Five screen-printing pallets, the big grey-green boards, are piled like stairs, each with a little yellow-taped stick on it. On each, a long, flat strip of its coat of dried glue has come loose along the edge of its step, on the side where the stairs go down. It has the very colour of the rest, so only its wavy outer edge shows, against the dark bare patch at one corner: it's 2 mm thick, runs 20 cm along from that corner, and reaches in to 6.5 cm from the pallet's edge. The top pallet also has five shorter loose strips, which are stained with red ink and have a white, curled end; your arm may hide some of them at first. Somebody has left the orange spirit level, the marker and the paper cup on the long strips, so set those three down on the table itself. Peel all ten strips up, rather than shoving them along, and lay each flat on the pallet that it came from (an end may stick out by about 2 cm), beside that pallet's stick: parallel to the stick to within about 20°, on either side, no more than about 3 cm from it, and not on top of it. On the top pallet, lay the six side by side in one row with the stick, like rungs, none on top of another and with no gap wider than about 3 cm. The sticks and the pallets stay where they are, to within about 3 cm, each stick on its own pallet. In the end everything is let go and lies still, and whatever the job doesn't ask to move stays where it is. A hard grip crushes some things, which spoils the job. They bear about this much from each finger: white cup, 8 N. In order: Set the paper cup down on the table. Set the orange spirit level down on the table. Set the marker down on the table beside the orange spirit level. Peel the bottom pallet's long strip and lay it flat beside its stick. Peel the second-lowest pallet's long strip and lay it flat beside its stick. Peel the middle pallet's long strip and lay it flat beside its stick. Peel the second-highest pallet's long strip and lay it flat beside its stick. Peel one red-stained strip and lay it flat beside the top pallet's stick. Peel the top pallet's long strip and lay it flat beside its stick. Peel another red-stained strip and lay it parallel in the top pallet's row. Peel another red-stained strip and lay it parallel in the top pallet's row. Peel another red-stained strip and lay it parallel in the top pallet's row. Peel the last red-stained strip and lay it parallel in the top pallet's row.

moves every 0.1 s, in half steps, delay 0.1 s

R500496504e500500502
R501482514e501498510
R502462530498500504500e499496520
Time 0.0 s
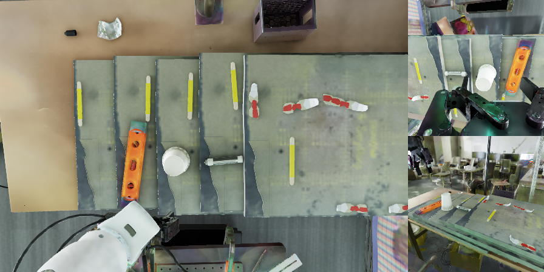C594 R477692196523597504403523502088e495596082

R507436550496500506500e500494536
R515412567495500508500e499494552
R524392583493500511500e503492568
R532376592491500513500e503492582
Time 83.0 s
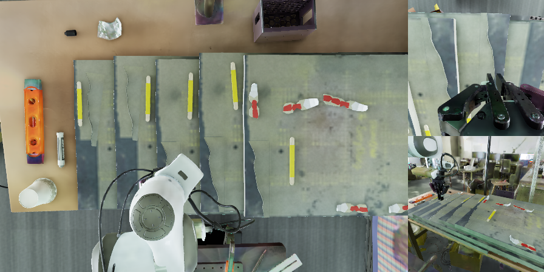C594 R483728209500600500400500499022e499596112

R500564502500498500538
R500574506502498500528
R501574508504498500518
R503562508504498500509
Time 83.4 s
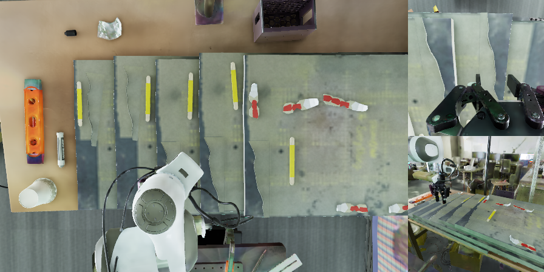C594 R483734208500600498400500499055e499597116

R502550506
R502540506506498500500
R502534506506498500500
R502530506506496500500
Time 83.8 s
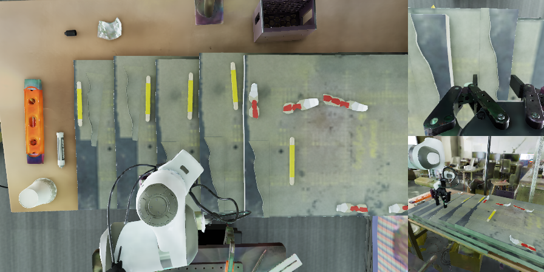C594 R483741208499600498400499499060e499599122

R504530504506496498500
R504530504506498498500
R504528504
R504524504
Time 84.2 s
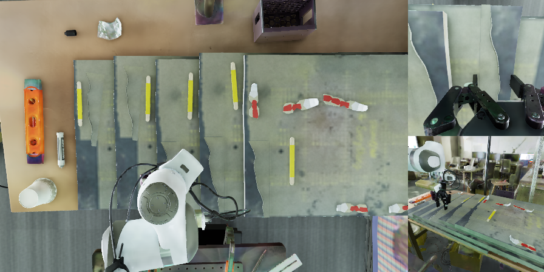C594 R483744208499600498400499499060e498600124

R502518504
R502512504
R502508504
R502508504
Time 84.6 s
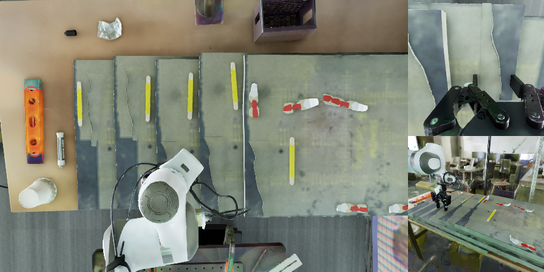C594 R483745208499600498400499499060e498600125

R502508504
R502508502
R502506500
hold
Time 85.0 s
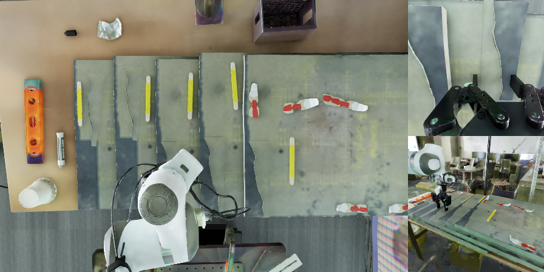C594 R483746209500600500400500498060e498600126

hold
hold
hold
R500498500498500500460
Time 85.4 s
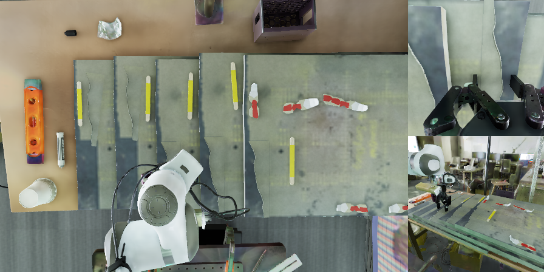C594 R483746209500600501400500498060e498600126

R500498500498500500460
R500498500498500500460
R504502498498500500460
R498504496498498500462
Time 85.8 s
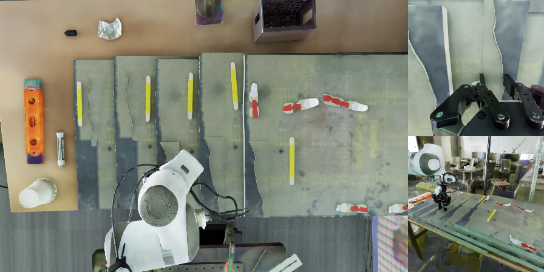C594 R484746209500600501400500499038e498600125

R498502496498498500462
R498472496498498500462
R498442496
R498402496
